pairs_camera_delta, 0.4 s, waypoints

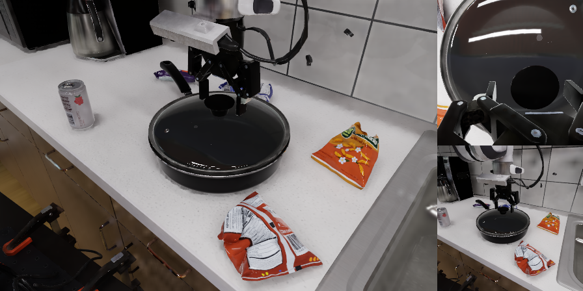R 6 -74 613, 0 81 58, -75 -38 54, 87. Camera 423, 0 -80 -60

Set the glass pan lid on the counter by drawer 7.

position x=-6 y=+1 z=+1 rotation rx=+1.0 ry=-0.1 rz=+0.7
